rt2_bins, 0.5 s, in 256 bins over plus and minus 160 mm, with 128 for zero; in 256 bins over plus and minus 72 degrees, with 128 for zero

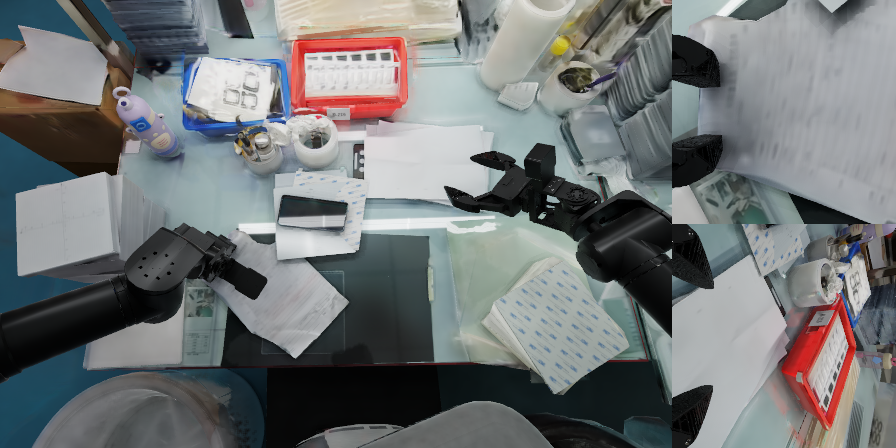R 551 -241 101, 60 59 -54, 71 -71 0, 92. L 385 302 13, 10 14 -99, -83 55 0, 41. Camera 211 26 849, 29 1 -96, -4 -100 -2

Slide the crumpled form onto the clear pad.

0 128 128 128 128 128 128 0 92 96 128 120 133 140 140
